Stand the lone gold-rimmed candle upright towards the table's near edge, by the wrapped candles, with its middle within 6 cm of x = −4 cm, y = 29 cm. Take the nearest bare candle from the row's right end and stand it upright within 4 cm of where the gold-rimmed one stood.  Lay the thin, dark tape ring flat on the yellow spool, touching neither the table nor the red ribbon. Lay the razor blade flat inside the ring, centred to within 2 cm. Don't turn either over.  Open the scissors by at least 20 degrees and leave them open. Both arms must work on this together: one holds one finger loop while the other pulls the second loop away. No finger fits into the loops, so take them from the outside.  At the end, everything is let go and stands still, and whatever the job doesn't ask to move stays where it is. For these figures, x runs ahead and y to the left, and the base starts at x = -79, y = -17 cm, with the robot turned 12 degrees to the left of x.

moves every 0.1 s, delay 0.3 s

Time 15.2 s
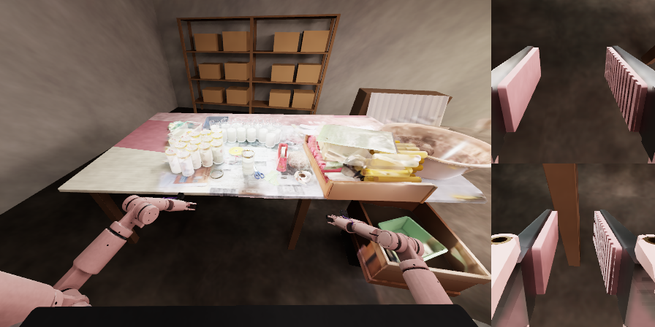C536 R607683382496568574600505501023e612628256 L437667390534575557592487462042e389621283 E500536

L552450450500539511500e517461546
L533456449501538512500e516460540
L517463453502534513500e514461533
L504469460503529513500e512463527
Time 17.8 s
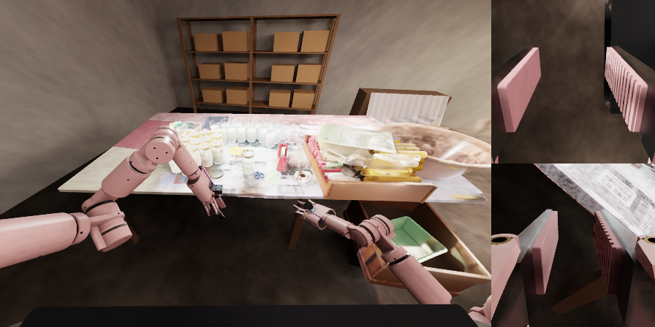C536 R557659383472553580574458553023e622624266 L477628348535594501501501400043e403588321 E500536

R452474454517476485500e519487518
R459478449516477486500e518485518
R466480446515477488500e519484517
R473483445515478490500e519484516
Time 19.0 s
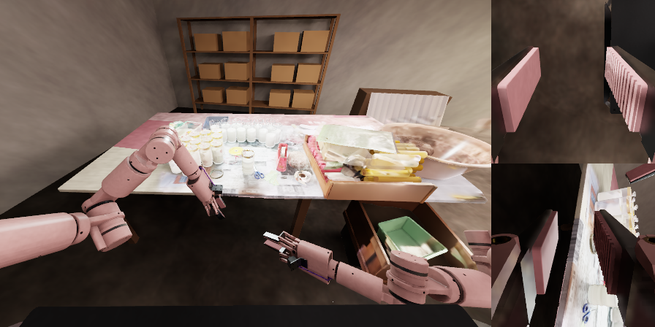C536 R515633324425533557487408536023e643606286 L477628348535594501501501400043e403588321 E500536

R502498489502496499500e504495503
R501499496e502498501
hold
hold
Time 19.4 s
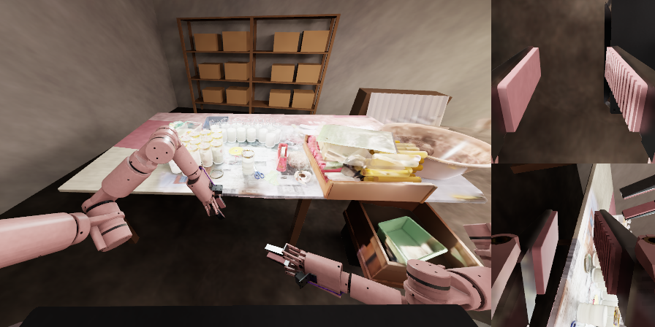C536 R516631314420532551480406528023e645602288 L477628348535594501501501400043e403588321 E500536

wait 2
B505500499
B510500499
B515499498
B518499498
B519499498
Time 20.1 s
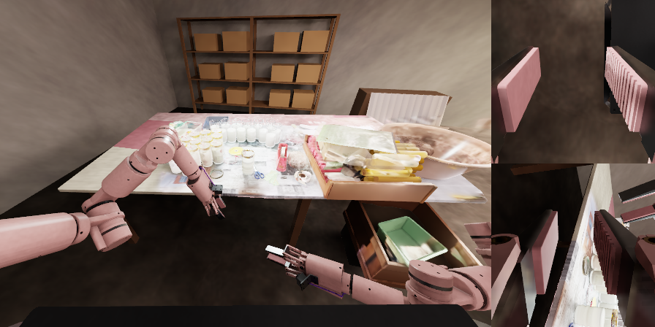C536 R516631313420532550479406527023e646602289 L477628348535594501501501400043e403588322 E500536

B520499498
B520498498
B520498498
B520498499
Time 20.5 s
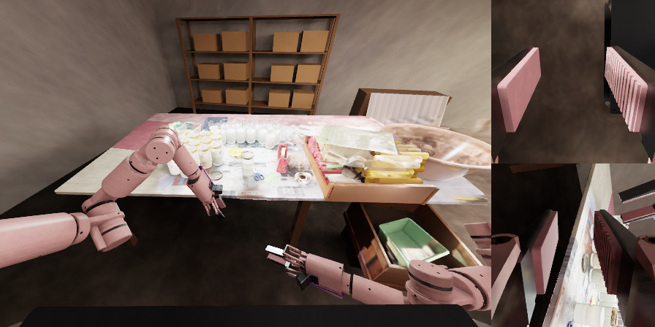C536 R518634313420532550479406527023e648605288 L479631349535594501500501400043e405591322 E500536

B519498499
B519498498
B519498498
B519498498
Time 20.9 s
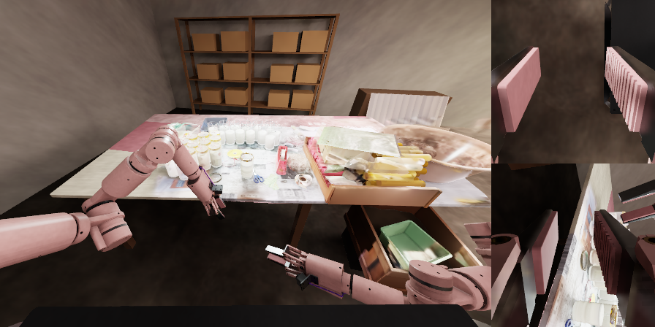C537 R518636313419532550479406527023e649607289 L479633348535594501501501400043e406593321 E500536

B520498498
B520498498
B520498498
B520498498
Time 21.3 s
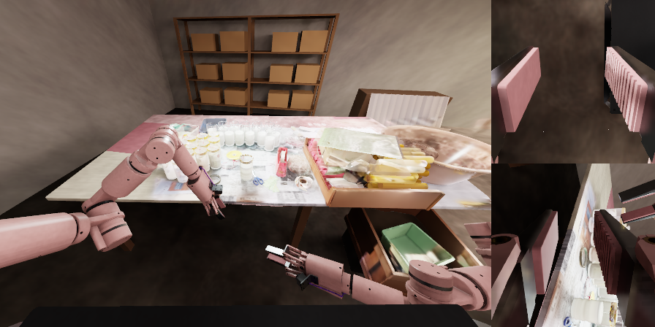C537 R520633311419532549479406527023e650604288 L480631346535594501502501400043e407590318 E500536

B520498499
B520498499
B519498498
B519498498
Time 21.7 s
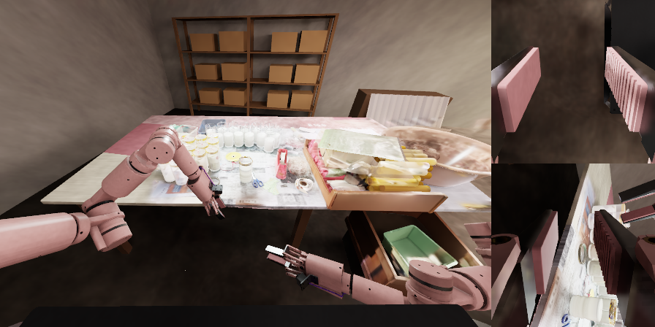C537 R518633315419532550479406527023e648604290 L479630349535594501501501400043e405590322 E500536

B519498498
B519498498
B520498498
B520498498
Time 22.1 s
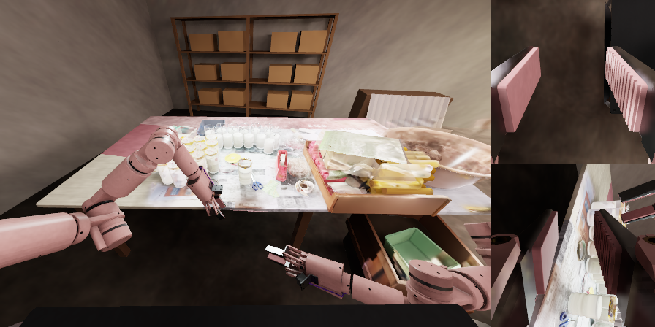C537 R516632311420532550479406527023e647603286 L477630346535594501501501400043e403589319 E500536

B520498498
B520498498
B520498498
B520498498
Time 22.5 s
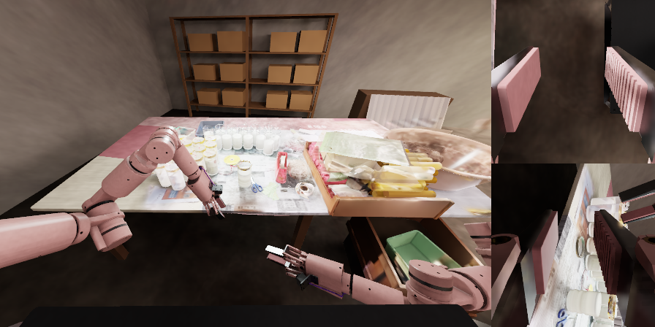C536 R518630315419532549479406527023e649601291 L479627350535594501502501400043e406587322 E500536

B519498499
B519498498
B519498498
B520498498
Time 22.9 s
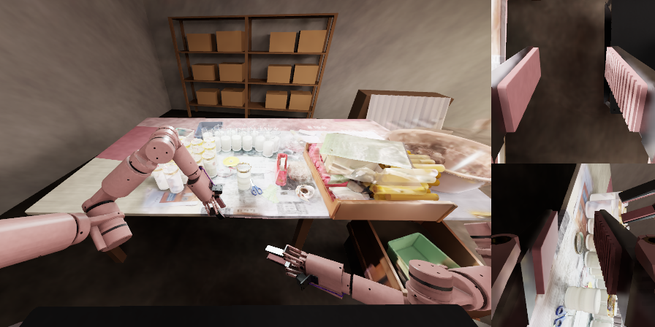C535 R518631315419532550479406527023e649602290 L480628350535594501501501400043e406588322 E500536

B520498498
B520498498
B520498499
B520498499
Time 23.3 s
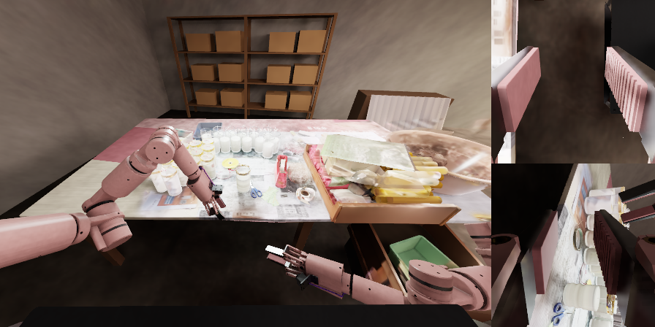C536 R518632312420532551479406527023e648603285 L480629347535594500499501400043e406589321 E500536

B519499498
B519499498
B519498498
B520498498
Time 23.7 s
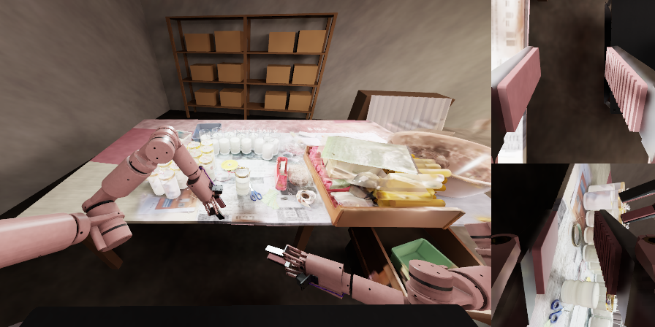C537 R520636313420532550479406527023e650606288 L481633348535594501501501400043e407592321 E500536

B520498498
B520498498
B520498498
B520498499
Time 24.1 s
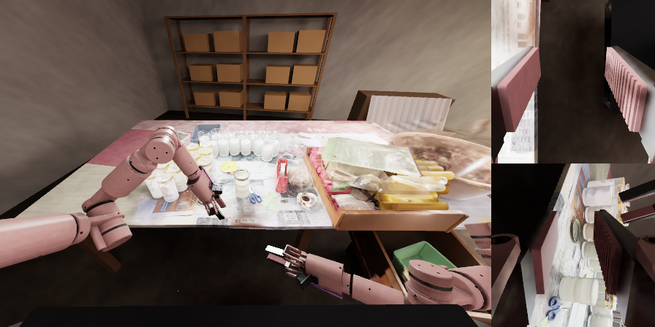C536 R518631314420532550479406527023e648602290 L479629350535594501501501400043e405588323 E500536

B520498498
B519498498
B519498498
B519498498
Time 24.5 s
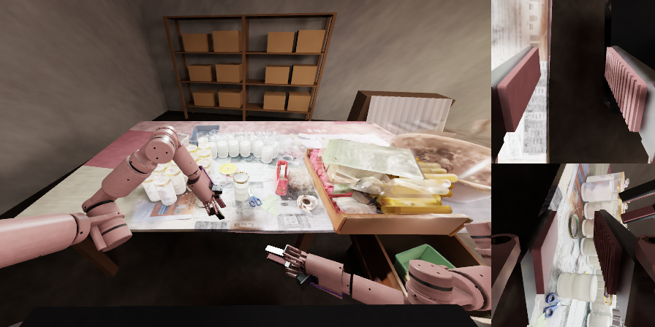C536 R518633315420532551479406527023e648604289 L480630350535594501500501400043e406590324 E500536

B520498499
B520498499
B520498498
B520498498
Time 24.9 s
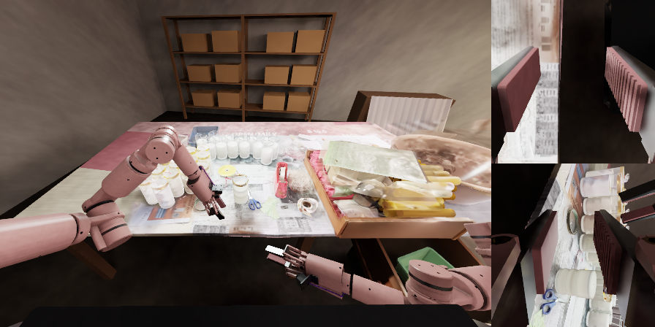C536 R516632313420532551480406527023e646603286 L478630349535594500499501400043e404589323 E500536

B519498498
B519498498
B519498498
B520498498
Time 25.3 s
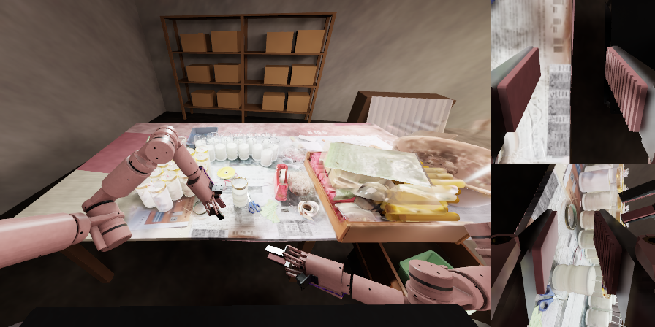C537 R519629317419532549479406527023e650599293 L480626352535594501502501400043e407585324 E500536

B520498499
B520498498
B520498498
B520498498
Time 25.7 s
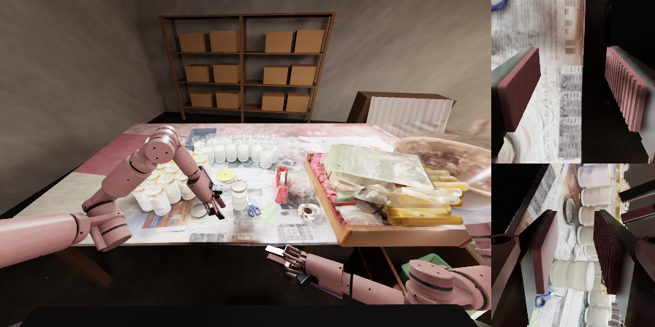C537 R520634312419532549479406527023e651605289 L481632347535594501502501400043e407591319 E500536

B520498498
B520498498
B519498498
B519498499
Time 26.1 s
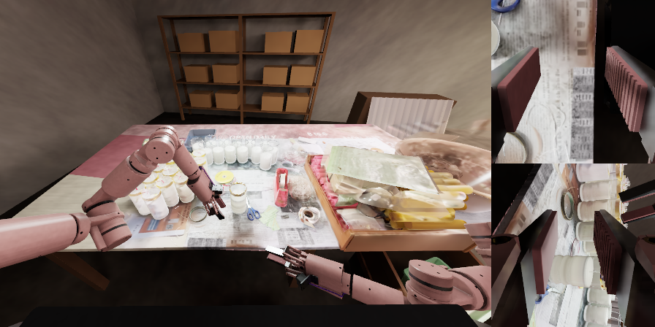C537 R521633310420532551479406527023e651604284 L482631346535594501500501400043e408590319 E500536

B519499499
B519499498
B520498498
B520498498
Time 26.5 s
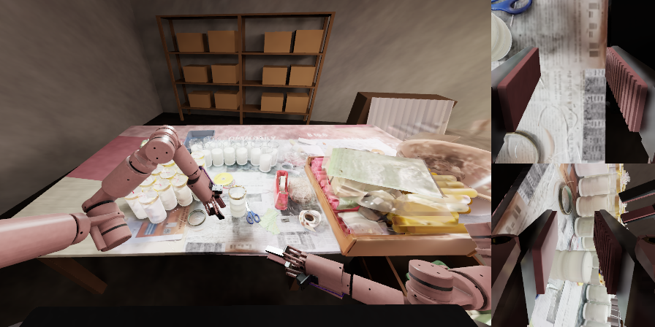C537 R520635313419532549479406527023e651606289 L481632348535594501502501400043e407591320 E500536

B520498498
B520498498
B520498498
B520498498
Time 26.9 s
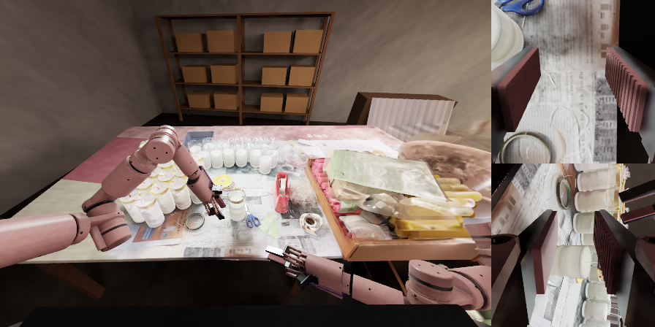C536 R520632313419532548479406527023e651603291 L480629347535594502503501400043e407589319 E500536

B520498498
B519498499
B519498499
B519498498
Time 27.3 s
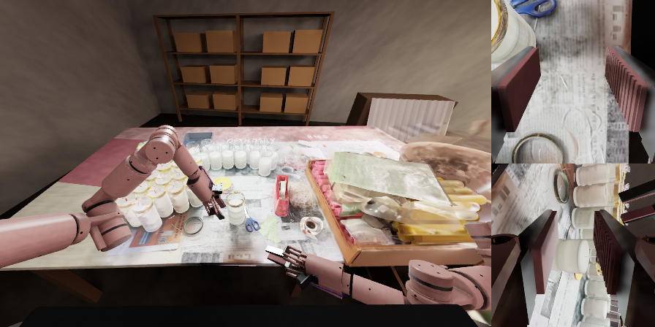C537 R519633312419532549479406527023e650604288 L480630346535594501502501400043e406590318 E500536

B520498498
B520498498
B520498498
B520498498
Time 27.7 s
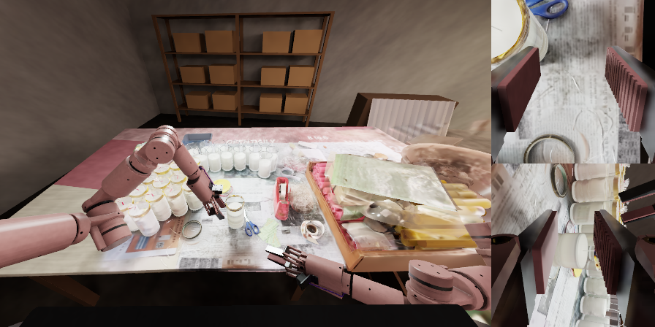C536 R516630317419532549479406527023e647601293 L477628352535594501501501400043e404587325 E500536

B520498498
B520498498
B520498498
B519498499
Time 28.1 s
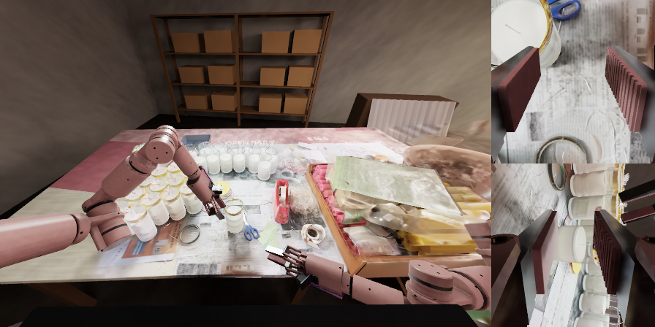C537 R519637312419532549479406527023e650608288 L480634347535594501502501400043e406594319 E500536

B519498499
B519499498
B519499498
B520498498
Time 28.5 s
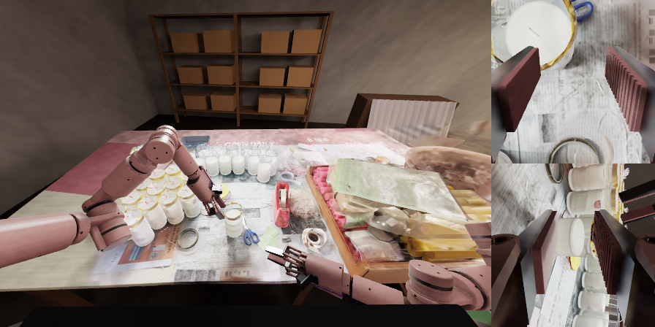C536 R519632314419532549479406527023e650603290 L480629349535594501501501400043e407589322 E500536

B520498498
B520498498
B520498498
B520498498
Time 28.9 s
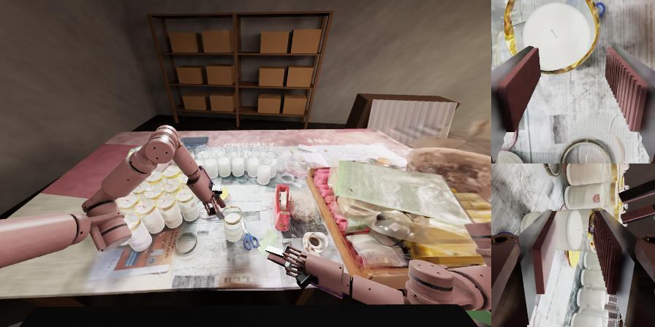C537 R519633312419532549479406527023e650604288 L480631346535594501502501400043e407590319 E500536

B520498499
B520498499
B519498498
B519498498
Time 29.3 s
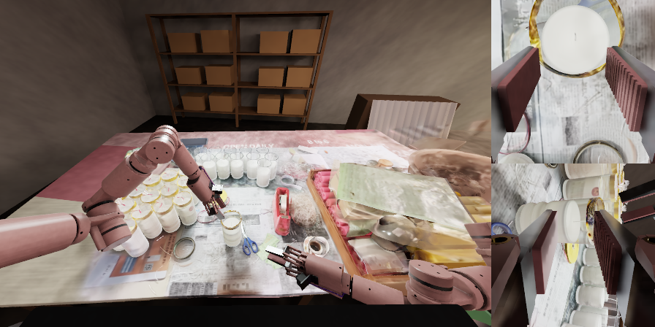C536 R516627314419532550479406527023e646598289 L477625349535594501501501400043e403584322 E500536

B519498498
B520498498
B520498498
B520498499
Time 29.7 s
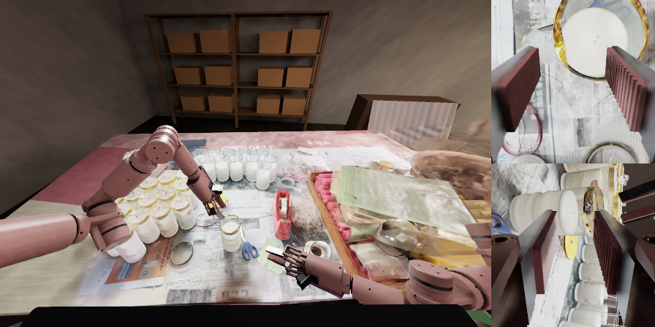C536 R516632313419532549479406527023e647603290 L477630348535594501502501400043e404589321 E500536

B520498499
B520498498
B520498498
B520499498
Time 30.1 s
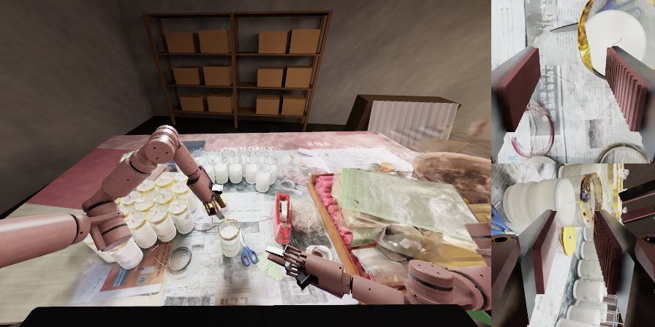C536 R519633314419532550479406527023e649604289 L480630349535594501501501400043e406590322 E500536

B519499498
B519499498
B519498498
B515498499
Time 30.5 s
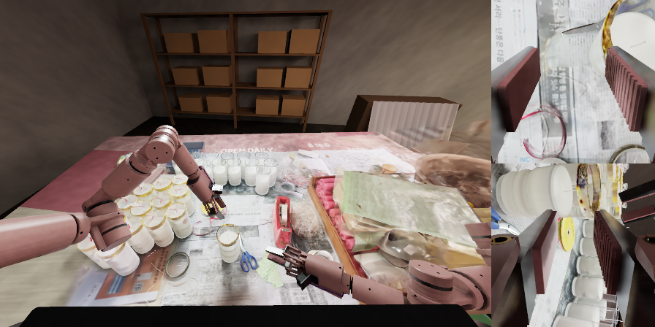C537 R516634312419532549479406527023e646605288 L477631347535594501502501400043e403591319 E500536

B510498499
B505499500
hold
hold
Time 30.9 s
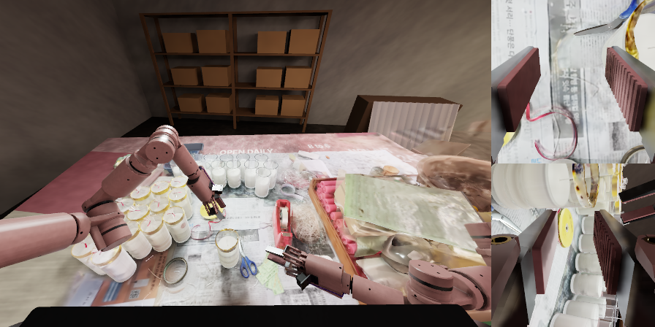C537 R516633312420532550479406527023e646604286 L477630347535594501500501400043e403590320 E500536

hold
L505500493500507500500e498493504
L513500478501522500500e493480512
L514502467501530500500e490470516
L506504473499522501500e491475512
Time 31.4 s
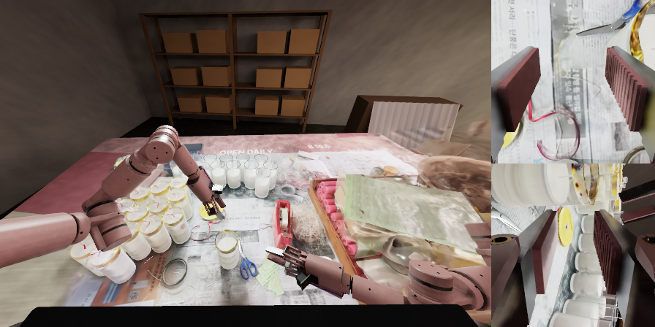C536 R519632313419532550479406527023e649603289 L480630348535594500499501400043e406588322 E500536

L500503490499508501500e497489505
hold
hold
hold
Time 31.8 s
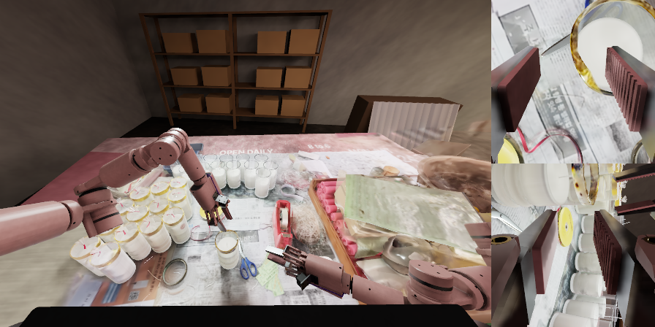C536 R519632313419532550479406527023e649603289 L485631336533594489467500406043e403580326 E500536

hold
L501503499501500500496
L503505499
L504508498500500501490
L505510498500500501492
L505512498500500500495
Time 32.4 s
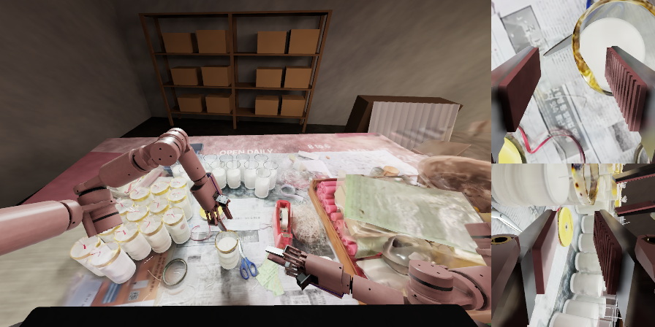C536 R519632313419532550479406527023e649603289 L485631337533594490467501406041e403580326 E500536

L504512498
L504512498
L504512498
L504512498
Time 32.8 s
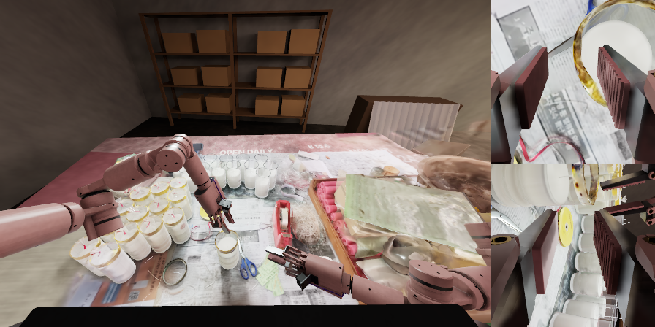C536 R519632313419532550479406527023e649603289 L487635336532594490467501406032e404582325 E500536

L503511498
L502506499
L501504499
L501504500
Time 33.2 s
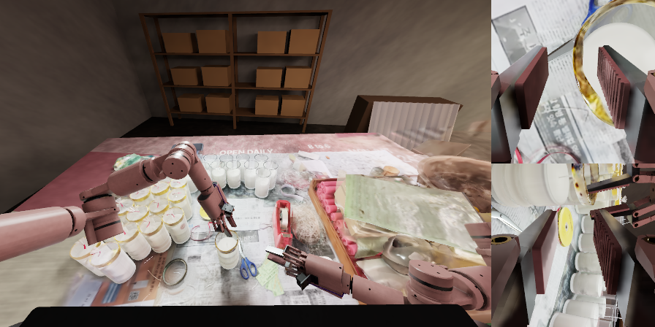C536 R519632313419532550479406527023e649603289 L489640336533594490467501406032e405584324 E500536

L501503500500500500467
L500501500500500500467e503504498
L500500499500500500480e503504498
L501500499500500500495
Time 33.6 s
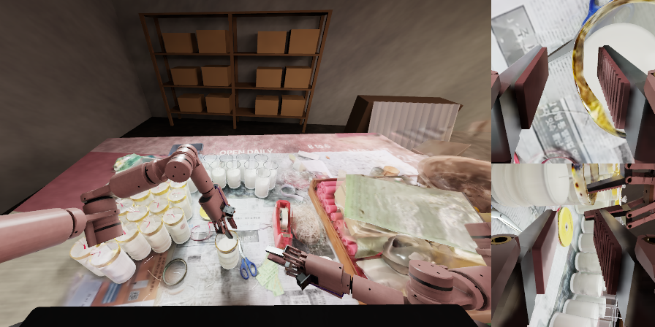C536 R519632313419532550479406527023e649603289 L489642336532594490467501406026e405585324 E500536

L500501500500500500495
L500500500500500500495
L500497500
L500494500
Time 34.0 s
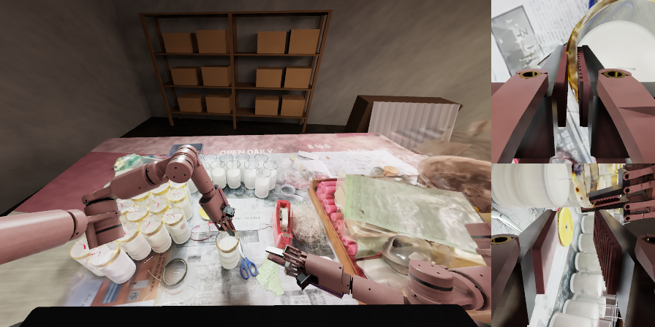C536 R519632313419532550479406527023e649603289 L489642335532594490467501406005e406586323 E500536

L500491500
L500488500
L500487500
L501487501
L501489501
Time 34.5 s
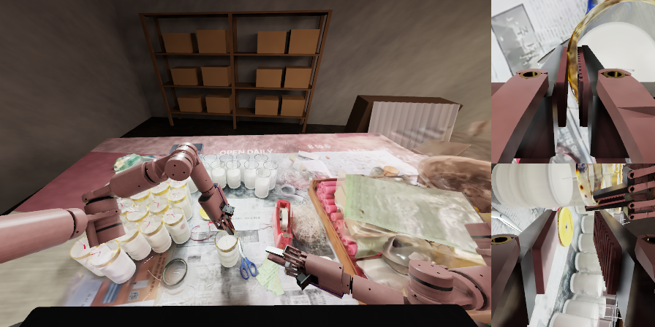C536 R519632313419532550479406527023e649603289 L489640335531594490467501406005e406585324 E500536

L501491500
L500495500
hold
hold
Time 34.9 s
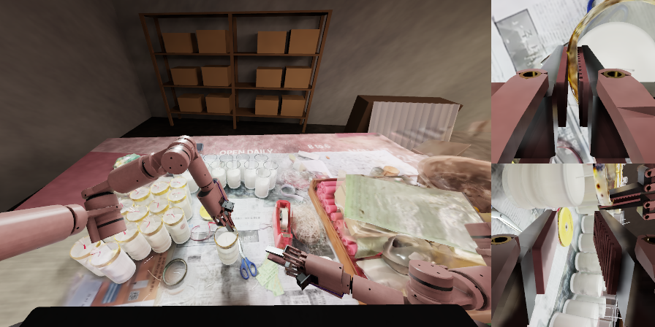C536 R519632313419532550479406527023e649603289 L489635335531594490467501406005e407582325 E500536

hold
L497500497499502500495e498502499
L486499487497506499495e491508498
L472498476495511499495e482515495
L458497468494516498495e474521492
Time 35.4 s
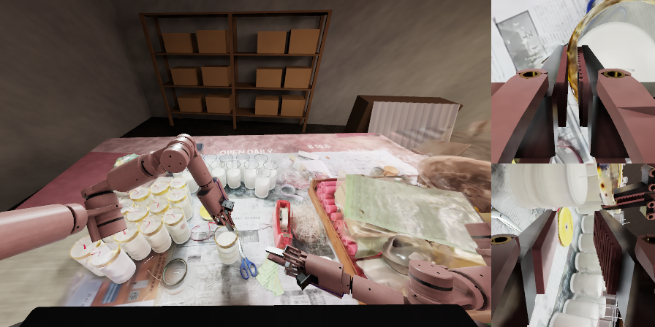C536 R519632313419532550479406527023e649603289 L488635335532594489466501406005e406582325 E500536

L446497463495520497495e467525488
L435497461497522496495e463527484
L428498462499524496495e462526480
L424501465501525498495e463523478
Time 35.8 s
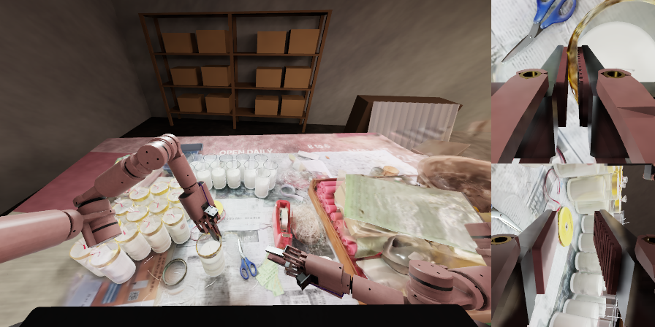C536 R519632313419532550479406527023e649603289 L474633324530592477447496415005e398588322 E500536

L425503469503524499495e464519478
L430505473505522499495e467516477
L439505479505519501495e472513479
L453505485504514502495e480508484
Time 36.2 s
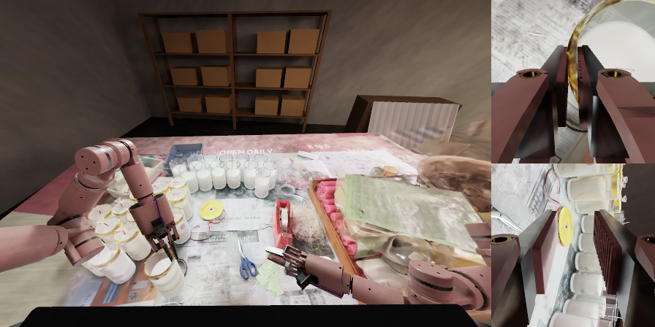C536 R519632313419532550479406527023e649603289 L443633307522592467419498441005e383598314 E500536

L472503492503508501495e488505490
L490501497501503500495e495502496
hold
hold
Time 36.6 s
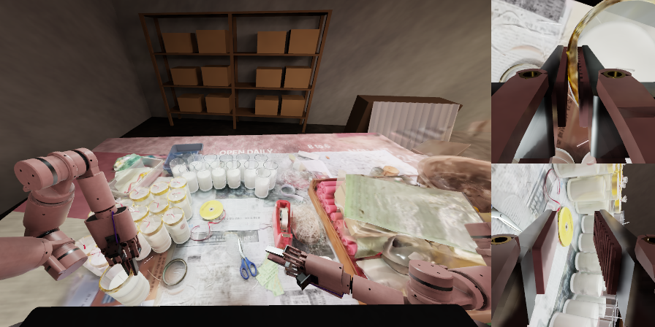C536 R519632313419532550479406527023e649603289 L420634299512594468407500463005e373603307 E500536

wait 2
L500504500
L500508500
L500511500e485497496
L500513500e480493497
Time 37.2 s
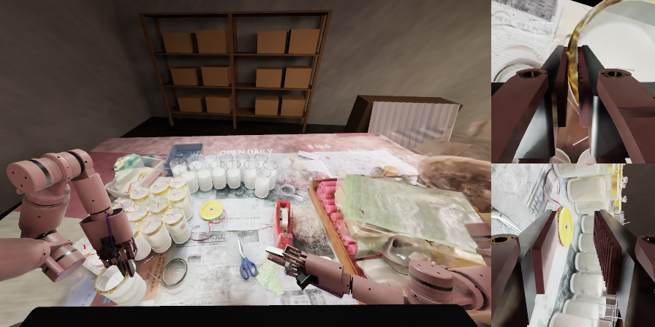C536 R519632313419532550479406527023e649603289 L418635299512594469406500465005e371603306 E500536

L497513500
L499510500
L499507499e487492500
L500505499e484489502
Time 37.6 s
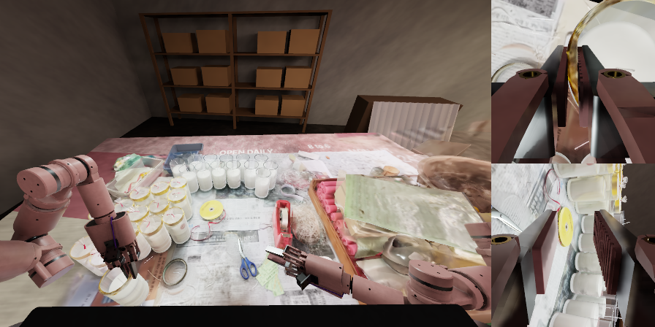C536 R519632313419532550479406527023e649603289 L418639300512594469406501465005e367603304 E500536

L497503500
hold
L500500500500500500521
L500500500500500500521
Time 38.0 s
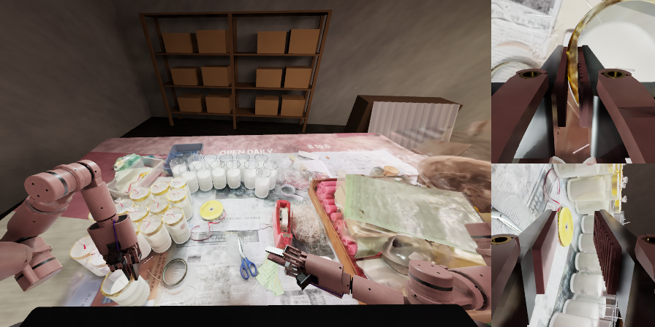C536 R519632313419532550479406527023e649603289 L418642299512594469406500465005e363601303 E500536

L500501500500500501517
hold
hold
hold
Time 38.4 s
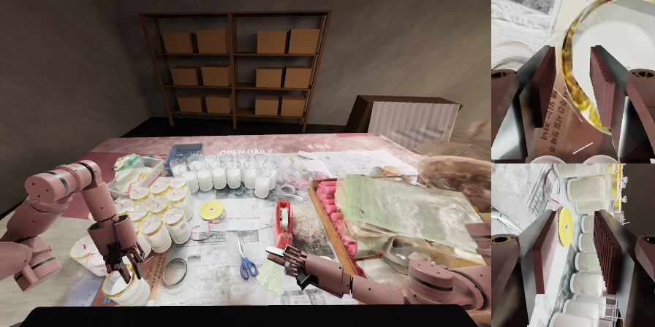C536 R519632313419532550479406527023e649603289 L418642299512594469406500465024e363601303 E500536

hold
L499497501
L499494502
L499491504
L499489505e492484509
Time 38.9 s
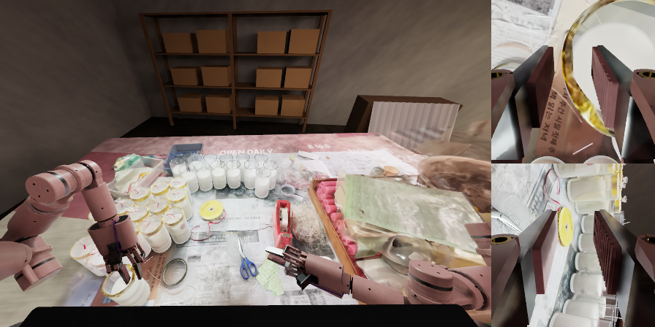C536 R519632313419532550479406527023e649603289 L418642299512594468406500465025e363601304 E500536

L498488505e491482509
L497488505
L498488505501500500517
L499488505501500500517
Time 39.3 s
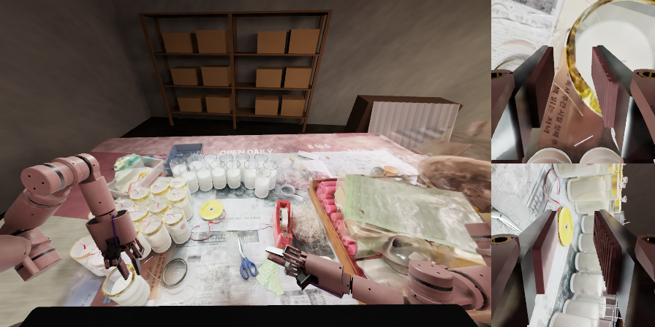C536 R519632313419532550479406527023e649603289 L418638301512594468406500465025e362597307 E500536

L499490504500500500525
L499492503500500500516
L499496502500500500510
Le496495501
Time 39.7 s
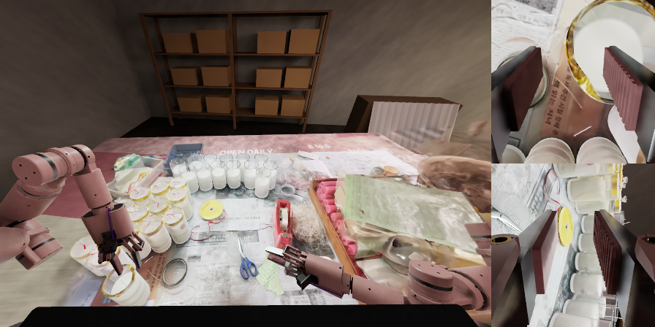C536 R519632313419532550479406527023e649603289 L417633302512594469406500465043e360592309 E500536

Le496496500
hold
hold
hold
